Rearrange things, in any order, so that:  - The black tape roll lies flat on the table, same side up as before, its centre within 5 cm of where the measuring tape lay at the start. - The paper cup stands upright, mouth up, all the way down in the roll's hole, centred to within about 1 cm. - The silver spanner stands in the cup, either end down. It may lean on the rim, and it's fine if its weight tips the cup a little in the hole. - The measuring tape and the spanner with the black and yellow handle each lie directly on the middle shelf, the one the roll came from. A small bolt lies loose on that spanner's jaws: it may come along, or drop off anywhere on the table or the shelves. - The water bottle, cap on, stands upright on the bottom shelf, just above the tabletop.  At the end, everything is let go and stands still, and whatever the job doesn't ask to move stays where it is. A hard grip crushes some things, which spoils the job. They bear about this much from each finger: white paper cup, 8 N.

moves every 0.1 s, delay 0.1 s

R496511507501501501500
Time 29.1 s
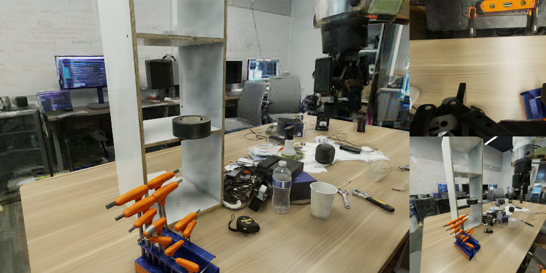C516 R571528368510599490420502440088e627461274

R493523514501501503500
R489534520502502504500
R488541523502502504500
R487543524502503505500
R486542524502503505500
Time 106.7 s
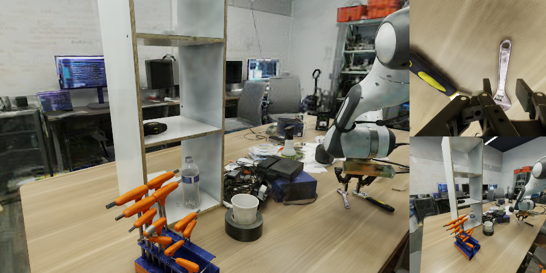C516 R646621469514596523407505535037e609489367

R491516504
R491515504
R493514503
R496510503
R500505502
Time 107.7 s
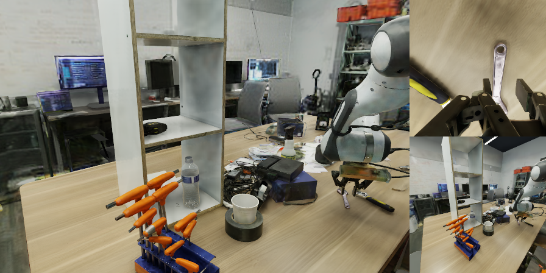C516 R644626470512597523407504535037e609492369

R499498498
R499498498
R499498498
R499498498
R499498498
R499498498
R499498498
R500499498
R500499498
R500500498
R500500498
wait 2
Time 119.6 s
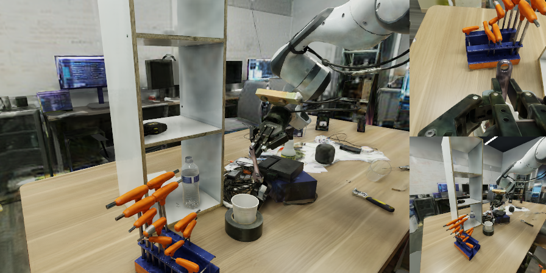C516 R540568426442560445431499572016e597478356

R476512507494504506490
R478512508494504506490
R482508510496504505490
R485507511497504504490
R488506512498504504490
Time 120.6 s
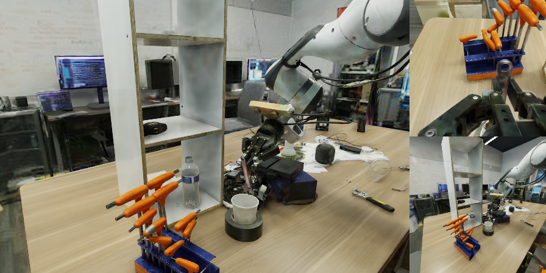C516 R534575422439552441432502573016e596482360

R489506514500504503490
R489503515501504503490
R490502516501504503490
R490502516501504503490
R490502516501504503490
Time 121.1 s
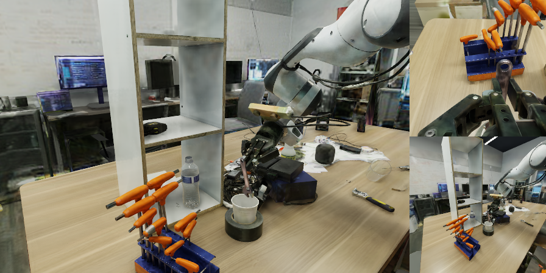C516 R533576422438552441432503573016e596483361

R492502513501503503490
R495502510
R499501506
R500500503
hold
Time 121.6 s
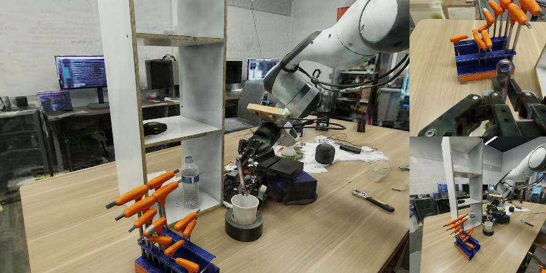C516 R531577426435550443434500575016e596485362

R500498499
R500498498
R500499498
R501499498
R501499498
R501499498
R501499498
R501499498
R501499498
R501499498
R501499498
R501499498
R501499498
R501499498
R501509498
R502519498
R502530498
R503541500
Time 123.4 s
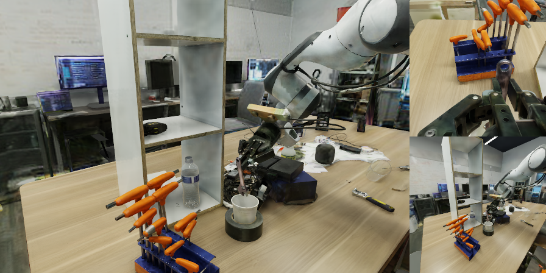C516 R530578426435550443434501575016e596485363

R503548503
R503551504
R503549505
R502543506
R501535507503499500490
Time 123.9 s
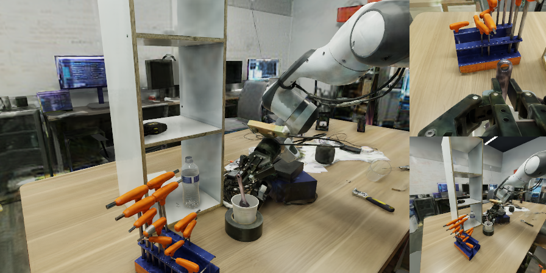C516 R532592424435549442435503576016e595490366

R500529508503499501490
R500525509503499501490
R500522509503499501490
R500521509503499501490
R499518509503499501490
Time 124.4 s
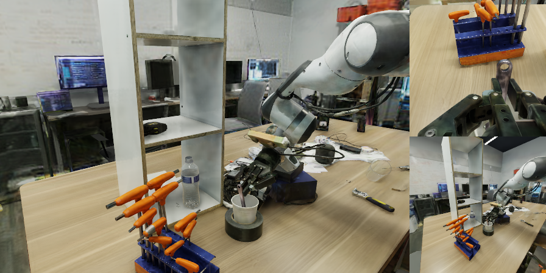C516 R532599424435549442435503576016e595494369

R499517509503499501490
R500518509503499501490
R500519509503499501490
R500518508503499501490
R500515508503499501490
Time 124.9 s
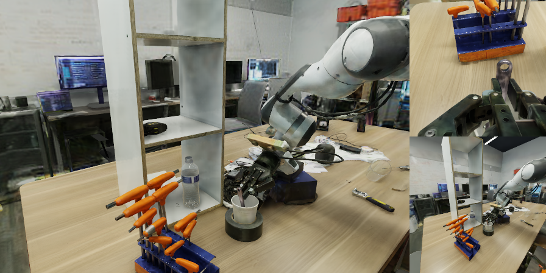C516 R532602425435549442435503576016e595496370

R500513508503499501490
R499511508504499501490
R500510508504499501490
R500508506
R499506503
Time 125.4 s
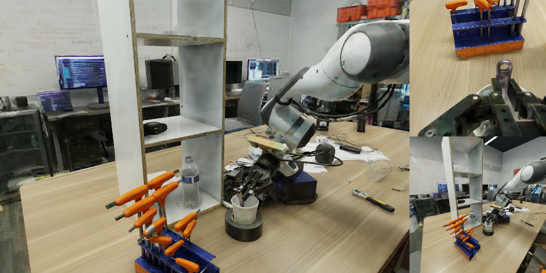C516 R532604426435550443434501575016e595498371

R499504501
hold
hold
hold
hold
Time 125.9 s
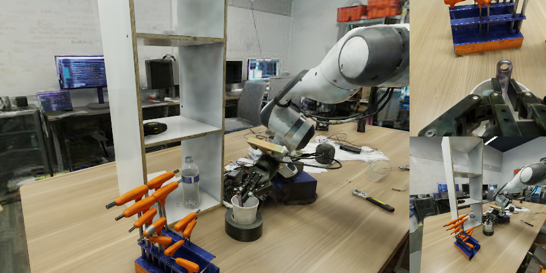C516 R532606427435551443434500575016e594499371

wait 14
R501498500499500500514
R501499500499500500512
R501499499499500500512
hold
hold
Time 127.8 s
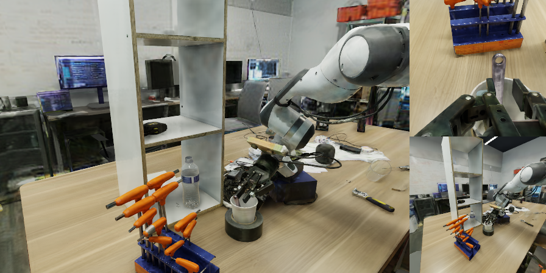C516 R532605427435551443434500575028e594499371

hold
hold
hold
hold
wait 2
R505493504
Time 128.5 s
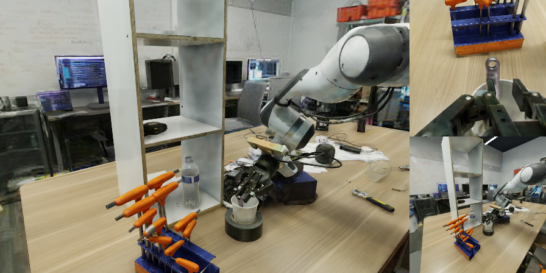C516 R532605427435551443434500575028e595499371

R510486509
R517477516
R522469522501501499500
R529470525502505497500
R534474526503508495500
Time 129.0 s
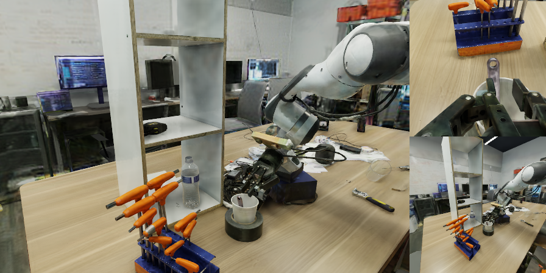C516 R537600430435550443434501576028e597497371

R539481525504511492500
R541486522504513491500
R543492520504515489500
R543496519505516488500
R543498518505518488522
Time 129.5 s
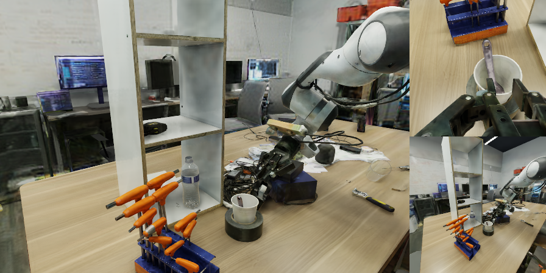C516 R552593439432557454446504584028e602492368

R543499517505519487522
R543500516504519487518
R543501516504520487509
R544502516504520488500
R544503515504520487500
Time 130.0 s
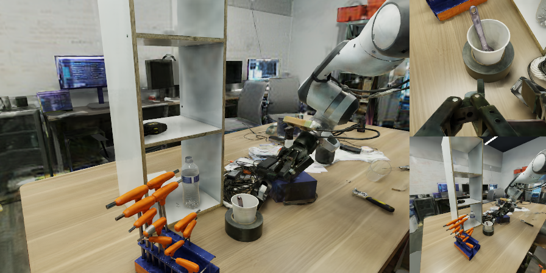C516 R568594446434569471467507594050e605485363

R544503515503521487500
R544504515503521487500
R544504515502521487500
R544504514502521487500
R544505514501521487500
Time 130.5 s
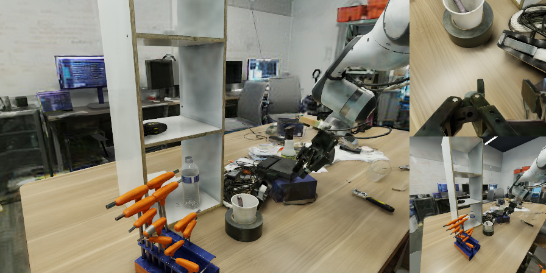C516 R586597452440579488492509599050e607480360

R544505514501520486500
R544505515501520486500
R544505515500520485500
R544505515500520486500
R545505514500521486500
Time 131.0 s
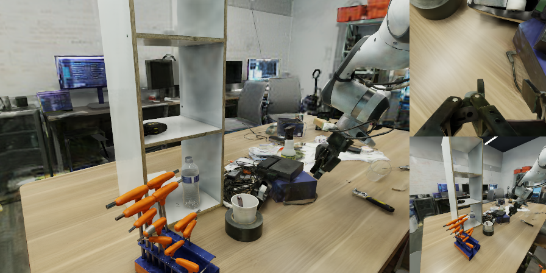C516 R603600457451587501520509598050e607479358

R546505514500521486500
R547506514500521486500
R546508514500521486500
R547510515501520486500
R547512515501520487500
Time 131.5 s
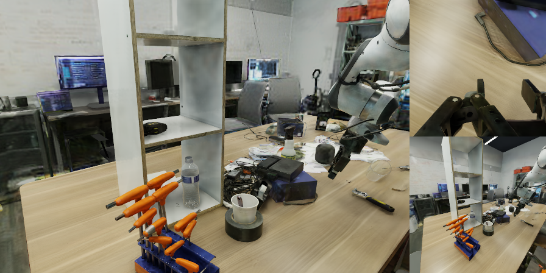C516 R620602461467594511546506588050e606479358

R548513515501520487500
R549513515502521487500
R549512516502521487500
R548512516502521487500
R548511516502520487500
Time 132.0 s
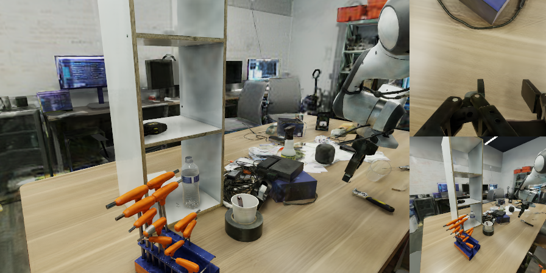C516 R638607464483597518569499572050e605482361

R549511517502520486500
R549511519502520486500
R549512521502520486500
R548512522502519486500
R535508521502513489500
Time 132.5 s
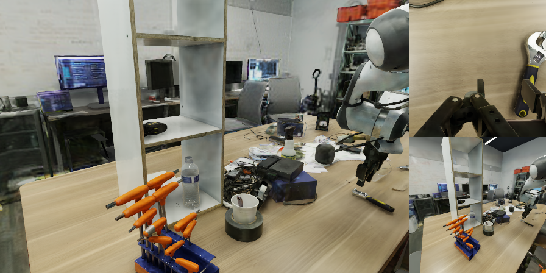C516 R655612465500598520586490551050e603488365

R531509521501511490500
R528508521501510490500
R528508521501509490500
R522505520502506492500
R517506519502504493500
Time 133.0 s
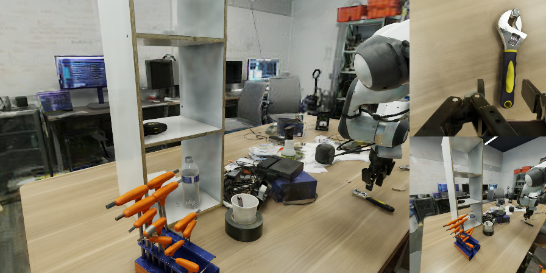C516 R666618467511598518592483535050e602495371

R513505519502503493500
R511504518502502494500
R510504518502501494500
R510503518502500495500
R510503518502500495500
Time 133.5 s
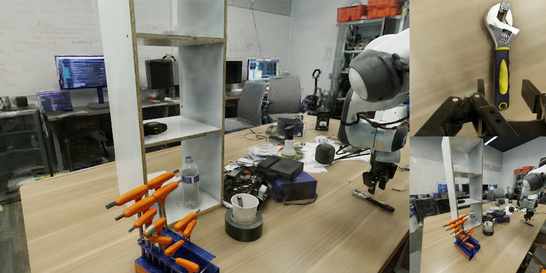C516 R669622468515598516593481531050e602500373

R510503518502500495500
R509501517502500495500
R507499517503500496500
R506497517503499496500
R505495516503498497500
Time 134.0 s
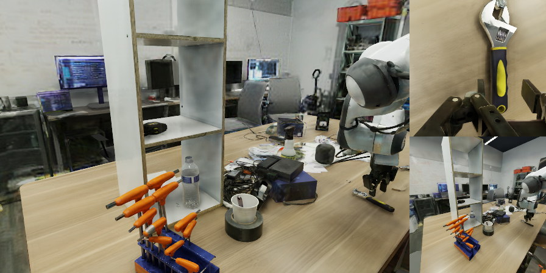C516 R671624468517597515594479529050e601503374

R504494516503498497500
R504494516503498497500
R503496514502498498500
R501498509
R500500505
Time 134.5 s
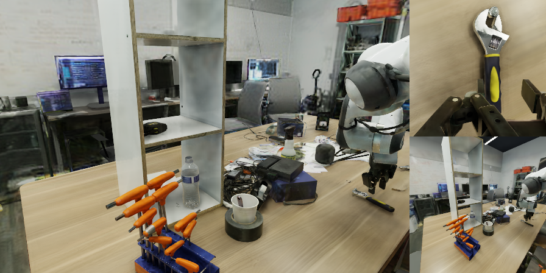C516 R672622471519597518593477529050e601504375

hold
hold
hold
R499499498
R499499498
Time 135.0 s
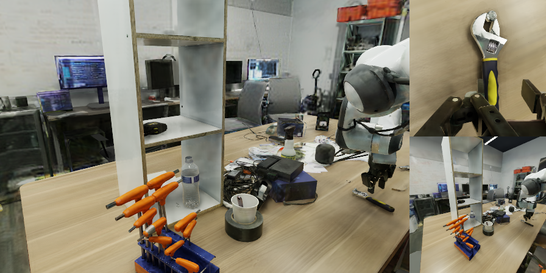C516 R672623472519596518593476529050e601505375

R499499498
R498499498
R498499498
R498500498
R499500498
R499500498
R499500498
R499500498
R499500498
R499500498
R499500498
R499500498
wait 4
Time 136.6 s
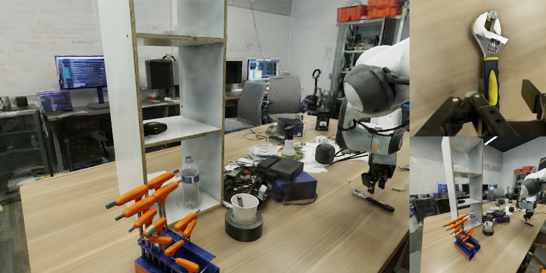C516 R672623472519597518592476530050e601506376

R500509500500499500500
R501520500499497500500
R502529501
R503535504
R504530506
R507525510
R508521514503500499500
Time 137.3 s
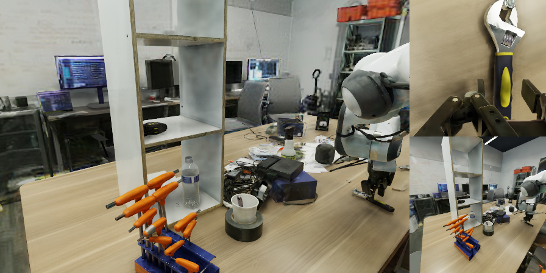C516 R671630469518597515592478533050e601508377

R507516515503500499500
R507512515504500499500
R506509514504499499500
R506508514503499499500
R505507513503499500460
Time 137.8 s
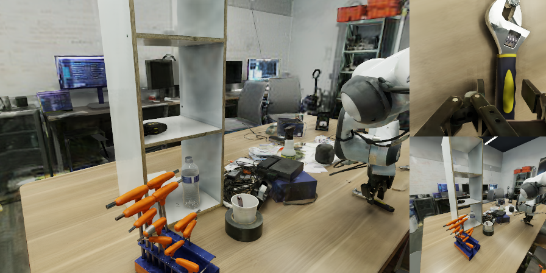C516 R672633469519597515592477532050e602511378

R506507513503500500460
R506507511502500500460
R505506507501500499463
R502504504501500499473
R499503501500500500475
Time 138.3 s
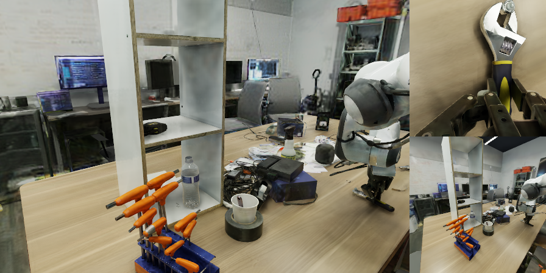C516 R673634473519597518592476532025e604512378

R498503499500500500475
R498503498499500500475
R498503498
R498503498
R498503498
R498503498
R498499498
R498494497
R498486497
R498478497
R498478497
R498479497
R498480496
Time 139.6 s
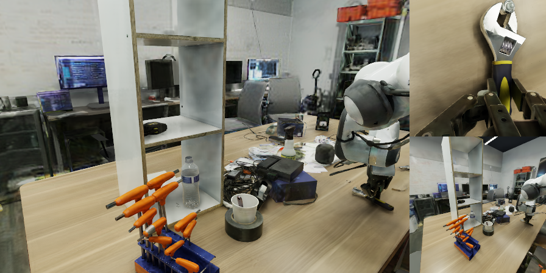C516 R673634474519596519592476532025e604513378

R498481495
R498481495
R498481495
R498483494
R497488493
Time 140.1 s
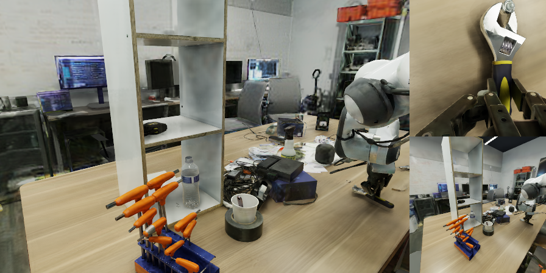C516 R673631475519596519591475533025e604512378

R498494492
R498500493
R499503495
R500503498
R501502501
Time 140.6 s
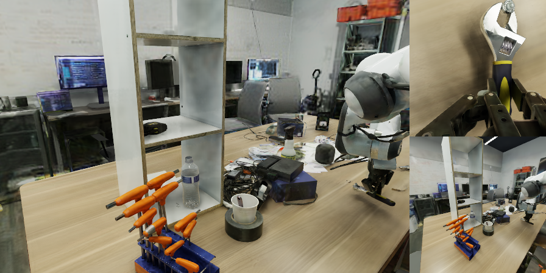C516 R672629472518597517592477532025e603509377

R502500503
R502499503
R502499503
R502500504
R502500504
R501500504
R501500504
R501500503
R501501503
R501501502
